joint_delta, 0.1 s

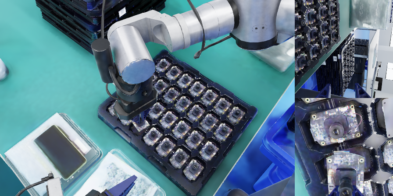R joints -79 -19 67 -64 -73 83 -16, 387 0 62, 0 1 -100, -24 -97 -1, 14. L joints -63 84 -104 -95 10 -60 -37, 265 160 180, 1 -95 -31, 0 -31 95, 27. Camera 170 218 701, 34 -39 -86, -76 -66 0

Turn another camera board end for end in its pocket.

R482508523509489501261486 L500500500500500500500501
